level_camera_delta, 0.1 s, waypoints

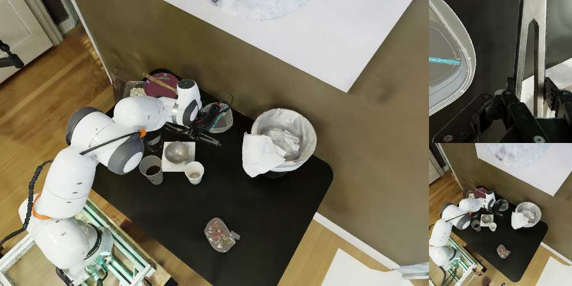R -48 1176 667, 12 99 -11, -42 -5 -91, 37. Camera 1291, 2 88 47, 100 -2 0

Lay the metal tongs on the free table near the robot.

R456475495503502496463
